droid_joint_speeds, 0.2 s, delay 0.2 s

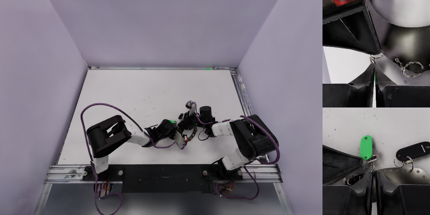R joints 18 93 24 31 -36 5, 274 -108 26, 42 76 -50, 64 -64 -43, 2. L joints -60 109 44 33 -3 63, 263 -75 32, 46 -70 -54, -62 18 -76, 3. Camera -110 11 854, 52 -1 -86, -1 -100 0

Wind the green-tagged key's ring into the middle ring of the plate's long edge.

[-0.02, 0.01, 0.01, -0.01, -0.03, -0.01, 1.00, 0.00, 0.00, -0.01, 0.00, 0.00, 0.00, 1.00]
